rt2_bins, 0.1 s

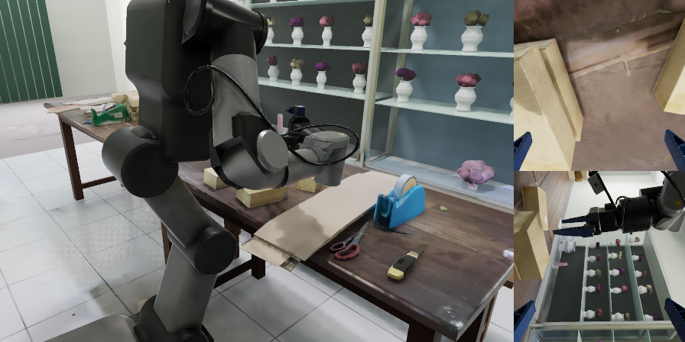R 285 -65 235, 30 96 0, 0 0 100, 101. L 388 283 137, 10 -3 -99, 21 98 0, 100. Camera -419 -903 514, 54 77 -36, 82 -57 0

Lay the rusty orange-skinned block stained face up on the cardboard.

0 128 128 128 128 128 128 0 129 148 125 127 126 116 1
